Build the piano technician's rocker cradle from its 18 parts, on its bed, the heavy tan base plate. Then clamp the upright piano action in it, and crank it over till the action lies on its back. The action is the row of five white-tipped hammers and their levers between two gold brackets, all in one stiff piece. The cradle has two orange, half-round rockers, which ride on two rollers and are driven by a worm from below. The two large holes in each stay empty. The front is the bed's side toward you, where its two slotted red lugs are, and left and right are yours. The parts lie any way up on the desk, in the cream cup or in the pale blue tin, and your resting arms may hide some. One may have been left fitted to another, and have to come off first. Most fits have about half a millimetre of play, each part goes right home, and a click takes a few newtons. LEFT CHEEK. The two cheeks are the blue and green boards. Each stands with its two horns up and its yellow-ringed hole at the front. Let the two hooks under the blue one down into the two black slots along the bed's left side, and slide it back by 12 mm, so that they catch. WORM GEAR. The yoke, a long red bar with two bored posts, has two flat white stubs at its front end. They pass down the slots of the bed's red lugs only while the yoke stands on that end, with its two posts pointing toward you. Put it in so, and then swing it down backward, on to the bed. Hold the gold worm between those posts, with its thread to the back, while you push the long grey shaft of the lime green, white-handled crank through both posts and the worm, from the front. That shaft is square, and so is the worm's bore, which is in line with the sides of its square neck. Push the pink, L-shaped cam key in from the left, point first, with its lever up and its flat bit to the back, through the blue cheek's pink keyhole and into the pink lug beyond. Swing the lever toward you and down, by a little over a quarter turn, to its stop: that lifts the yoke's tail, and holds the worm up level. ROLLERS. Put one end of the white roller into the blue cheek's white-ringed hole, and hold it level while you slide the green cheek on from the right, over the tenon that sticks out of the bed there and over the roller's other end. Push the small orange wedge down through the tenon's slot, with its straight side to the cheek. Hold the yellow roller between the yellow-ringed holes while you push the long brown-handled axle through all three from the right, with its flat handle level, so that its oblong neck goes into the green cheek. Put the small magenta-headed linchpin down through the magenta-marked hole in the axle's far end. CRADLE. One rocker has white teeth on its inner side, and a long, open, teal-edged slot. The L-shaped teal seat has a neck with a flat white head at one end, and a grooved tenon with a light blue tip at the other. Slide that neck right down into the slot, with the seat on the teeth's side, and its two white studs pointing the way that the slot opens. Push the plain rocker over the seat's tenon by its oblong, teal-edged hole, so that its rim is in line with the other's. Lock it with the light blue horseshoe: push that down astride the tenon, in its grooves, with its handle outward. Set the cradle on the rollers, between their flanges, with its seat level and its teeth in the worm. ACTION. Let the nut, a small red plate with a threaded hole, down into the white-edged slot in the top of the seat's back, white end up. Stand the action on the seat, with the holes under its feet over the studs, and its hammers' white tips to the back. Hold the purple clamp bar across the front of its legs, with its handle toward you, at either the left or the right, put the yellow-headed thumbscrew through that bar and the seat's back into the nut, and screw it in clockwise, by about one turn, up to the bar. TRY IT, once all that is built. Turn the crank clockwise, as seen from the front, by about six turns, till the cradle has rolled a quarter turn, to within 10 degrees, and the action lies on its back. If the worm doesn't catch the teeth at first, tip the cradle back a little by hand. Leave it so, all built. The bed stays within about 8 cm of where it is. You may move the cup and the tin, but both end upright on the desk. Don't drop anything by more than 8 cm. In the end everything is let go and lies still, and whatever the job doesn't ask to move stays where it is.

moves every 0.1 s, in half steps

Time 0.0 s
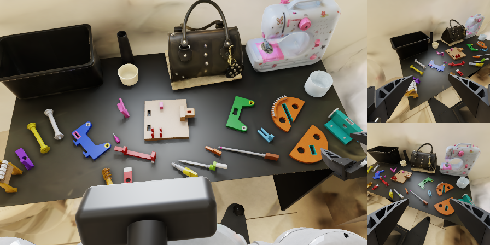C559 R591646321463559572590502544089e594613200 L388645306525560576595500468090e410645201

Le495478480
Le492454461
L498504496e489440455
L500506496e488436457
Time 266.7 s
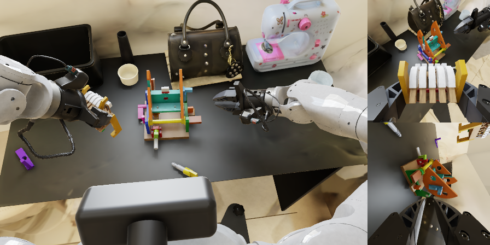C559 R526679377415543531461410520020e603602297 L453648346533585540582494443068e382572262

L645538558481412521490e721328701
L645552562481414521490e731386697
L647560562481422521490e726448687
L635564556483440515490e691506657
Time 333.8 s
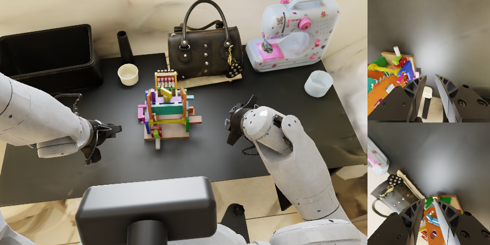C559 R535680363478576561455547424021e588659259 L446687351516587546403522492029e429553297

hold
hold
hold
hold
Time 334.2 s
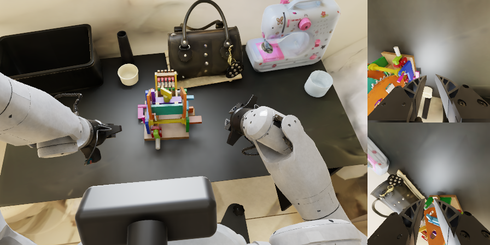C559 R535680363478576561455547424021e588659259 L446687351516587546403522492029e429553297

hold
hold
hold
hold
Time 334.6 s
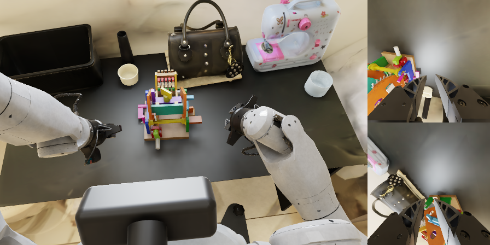C559 R535680363478576561455547424021e588659259 L446687351516587546403522492029e429553297

hold
hold
hold
hold
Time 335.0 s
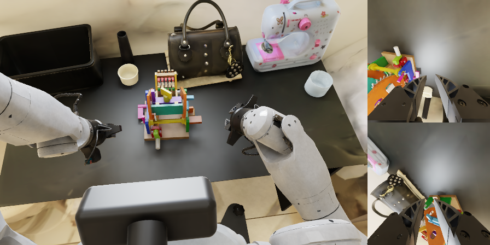C559 R535680363478576561455547424021e588659259 L446687351516587546403522492029e429553297

done
